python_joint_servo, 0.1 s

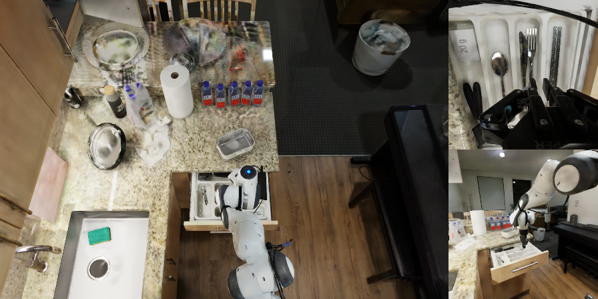R joints 41 38 -33 -102 28 134 -91, 645 131 -12, 2 0 -100, -100 6 -2, 14. Camera 105 257 1585, 46 -2 -89, -4 -100 1
arm.servo_j([0.717, 0.663, -0.575, -1.783, 0.495, 2.332, -1.591])
arm.gripper.move(0.014)

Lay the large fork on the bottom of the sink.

arm.servo_j([0.668, 0.746, -0.542, -1.691, 0.513, 2.306, -1.621])
